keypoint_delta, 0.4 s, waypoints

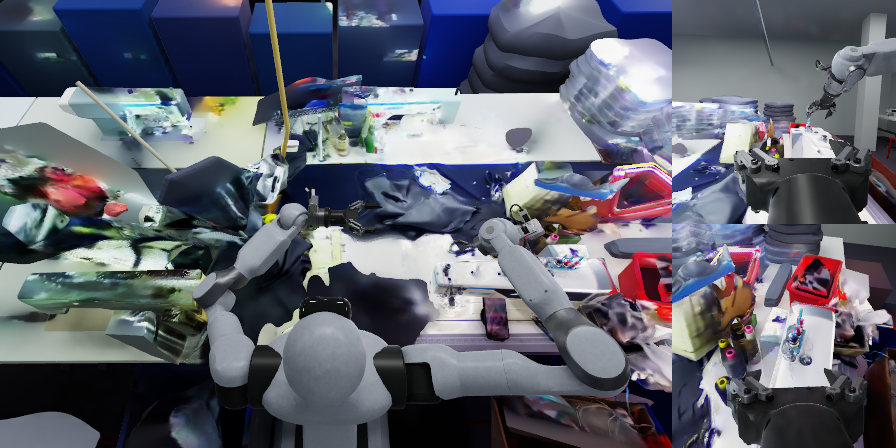R 638 992 516, 72 68 13, 23 -5 -97, 90. L 152 968 651, 100 -5 -4, -4 -6 -100, 90. Camera 1298, 0 84 54, 100 0 0

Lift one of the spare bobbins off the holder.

R525503488520494482491497477 L534496504482496471509493469
